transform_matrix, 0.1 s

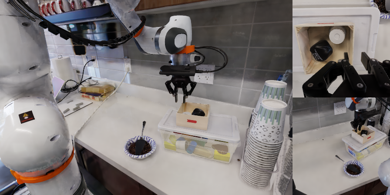R 543 -34 223, 1 -2 -100, -29 96 -2, 32. Camera -51 -382 540, 67 63 -40, 66 -75 -7
matrix: -0.956 -0.294 0.011 0.543 -0.295 0.955 -0.019 -0.034 -0.005 -0.022 -1.000 0.223; gripper: 0.032

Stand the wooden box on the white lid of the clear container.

matrix: -0.956 -0.294 0.001 0.514 -0.294 0.956 -0.003 -0.030 0.000 -0.003 -1.000 0.239
